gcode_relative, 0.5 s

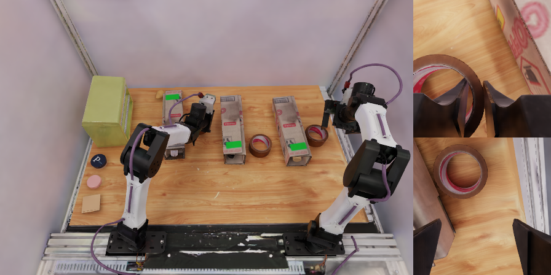R 397 -434 151, 47 -11 -88, -23 -97 -1, 87. L 501 63 53, 77 -32 -55, -37 -93 1, 19. Camera -177 42 951, 55 2 -83, 1 -100 -2

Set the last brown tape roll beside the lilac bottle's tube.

T1 G91 G1 X0.0 Y0.0 Z0.0 A0.0 B0.0 C0.0 S87.7
T2 G91 G1 X-0.2 Y-0.1 Z1.0 A-0.1 B-0.3 C0.0 S42.2
